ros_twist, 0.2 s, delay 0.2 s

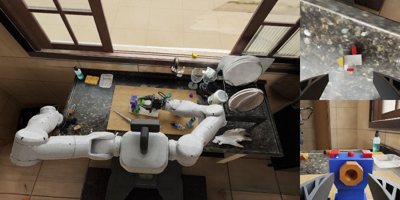R 388 61 113, 13 99 1, 99 -13 -1, 42. L 182 515 98, 16 -6 -99, -31 95 -11, 66. Camera -178 -25 1209, 47 2 -88, 6 -100 1

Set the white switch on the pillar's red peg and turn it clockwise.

right_twist: {linear: {x: -0.002, y: -0.016, z: -0.001}, angular: {x: 0.00, y: 0.00, z: 0.00}}
right_gripper: {position: 0.042}
left_twist: {linear: {x: 0.000, y: 0.000, z: 0.000}, angular: {x: 0.00, y: 0.00, z: 0.00}}
left_gripper: {position: 0.067}
